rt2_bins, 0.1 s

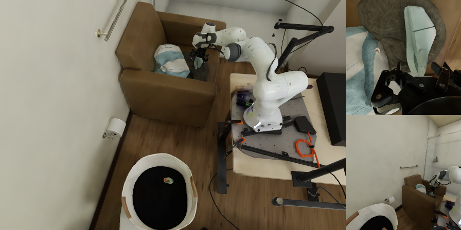R 346 -602 -232, 17 21 -96, -97 23 -12, 89. Camera 439 621 1191, 4 -45 -89, -100 -9 0

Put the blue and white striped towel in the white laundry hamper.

0 128 128 143 127 130 119 0
